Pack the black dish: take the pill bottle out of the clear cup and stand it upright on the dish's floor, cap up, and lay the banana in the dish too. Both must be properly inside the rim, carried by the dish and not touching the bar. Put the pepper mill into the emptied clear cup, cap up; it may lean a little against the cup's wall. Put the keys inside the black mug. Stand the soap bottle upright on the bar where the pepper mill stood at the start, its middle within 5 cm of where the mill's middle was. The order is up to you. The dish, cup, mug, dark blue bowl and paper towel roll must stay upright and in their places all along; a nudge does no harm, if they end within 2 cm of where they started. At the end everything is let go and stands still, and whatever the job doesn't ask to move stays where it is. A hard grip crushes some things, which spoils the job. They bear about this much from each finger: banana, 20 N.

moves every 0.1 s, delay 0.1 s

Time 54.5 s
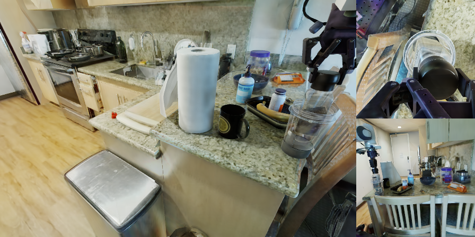C532 R592540356502600497405503531053e674471271

R501508498503500502490
R501506498503500502490
R501505498503500502490
R502504498503500502490
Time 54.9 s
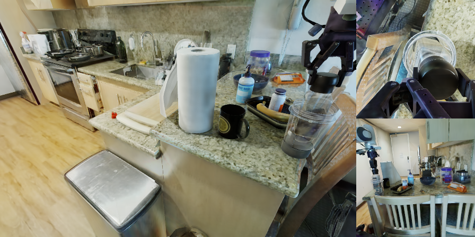C532 R592541356502600497405502531053e674471271

R502504498503500501490
R502504498
R502503499
R502501500
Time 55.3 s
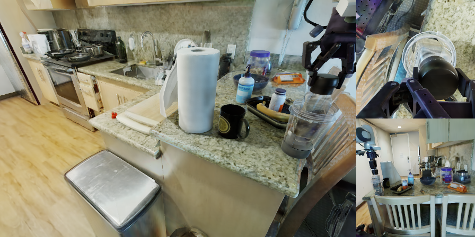C532 R592542355501600499405501531053e675471270

R502500502
R502500502
R501500502
hold
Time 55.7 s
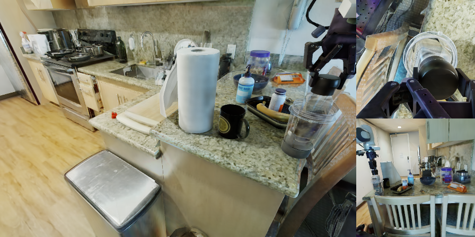C532 R592542355500600500405500532053e676472269

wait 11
R499499501
R499498501
R499498501500499500535
R500499501500499500535
